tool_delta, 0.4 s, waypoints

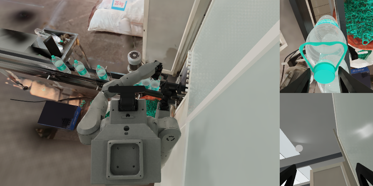R 222 783 485, 16 -94 30, 99 16 -4, 89. L 162 1139 764, 4 99 10, -47 10 -88, 41. Camera 1488, 1 89 47, 100 -1 0

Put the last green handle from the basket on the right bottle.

R498499499500500500500 L499500510495501500459
